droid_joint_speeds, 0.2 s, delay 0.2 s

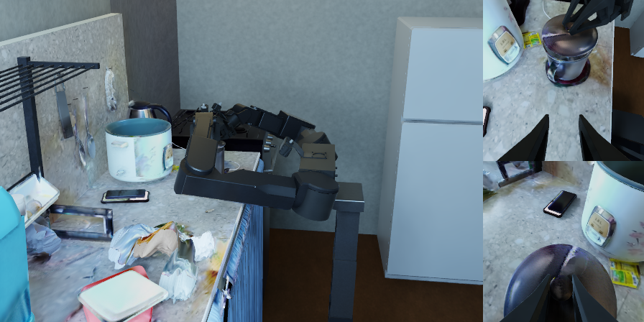R joints -60 77 36 -113 -96 8 56, 527 -288 162, 64 57 -51, 67 -74 2, 23. L joints 104 -19 -77 100 106 6 -59, 503 -106 203, 14 -71 -70, -98 -20 1, 31. Torso joints 120. Base. Camera 99 1727 822, 14 -93 -34, -99 -15 0

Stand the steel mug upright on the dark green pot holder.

[0.06, 0.00, 0.03, -0.04, 0.07, -0.03, -0.08, 1.00, 0.00, 0.00, 0.00, 0.00, 0.00, 0.00, 0.00, 0.68, 0.000, 0.000, 0.000, 0.00]
